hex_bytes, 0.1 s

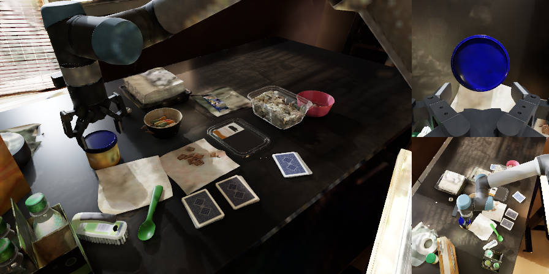R -268 380 542, 1 100 0, 73 0 68, 85. Camera 473, -2 58 81, 100 3 0

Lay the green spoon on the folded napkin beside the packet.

6BF7EF7E18007FD8F80C1
